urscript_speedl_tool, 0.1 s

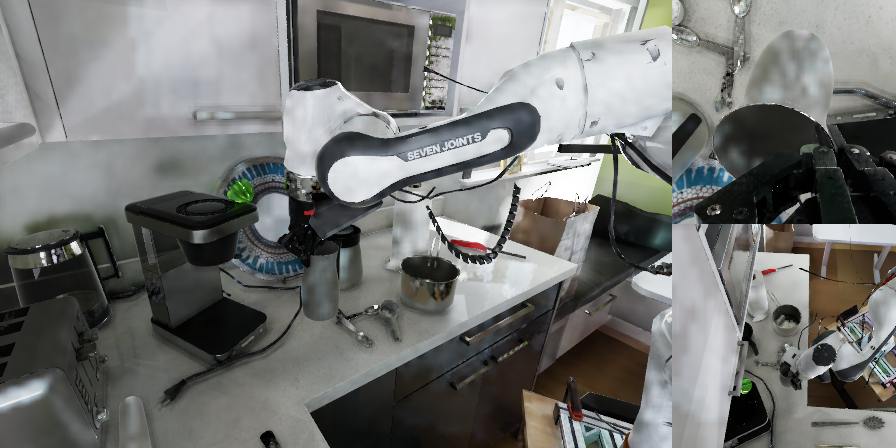R -57 308 598, -8 96 27, -71 14 -69, 5. Camera 562, 0 36 93, 100 -1 0

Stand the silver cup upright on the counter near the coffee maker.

speedl(in_tool([0.006, 0.114, 0.026, -0.03, 0.00, -0.09]), a=5)
rq_move(254)
